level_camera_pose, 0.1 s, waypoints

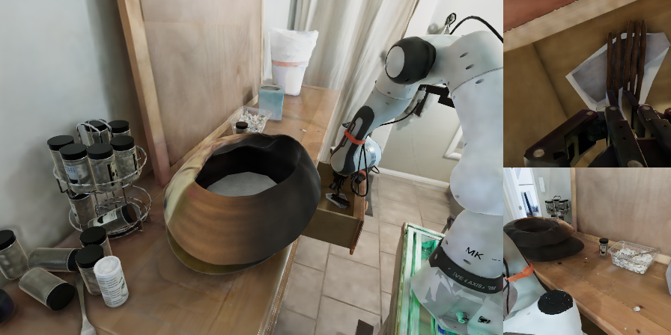R 414 727 983, 9 99 11, -63 14 -76, 12. Camera 789, 3 53 85, 100 -6 0
R603682496509599511437514424012

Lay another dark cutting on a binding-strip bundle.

R603674496509599511437514424013
